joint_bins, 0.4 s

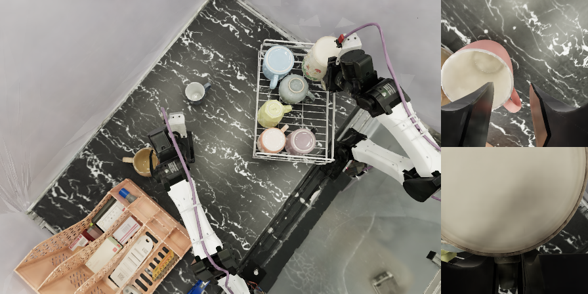R joints -18 56 56 -50 15 17, 225 -413 186, 52 -45 -73, -65 -76 1, 14. L joints -26 130 127 -62 11 18, 448 59 125, 29 -36 -89, -73 -69 4, 37. Camera 278 68 1057, 9 -10 -99, -78 -62 0

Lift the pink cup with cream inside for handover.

127 127 94 160 129 127 1 127 125 97 154 127 127 106
